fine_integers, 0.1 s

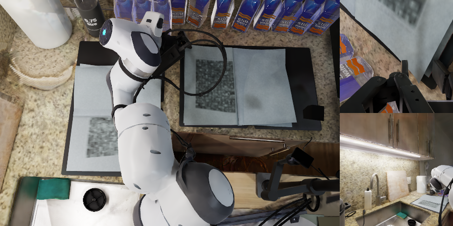R 787 140 28, 27 -67 -69, -22 65 -73, 31. Camera 302 212 850, 28 -2 -96, 0 -100 2
78714,14043,2790,-4671,27043,-11559,3051

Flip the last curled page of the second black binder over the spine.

78972,12782,4046,-4603,26994,-11370,1802
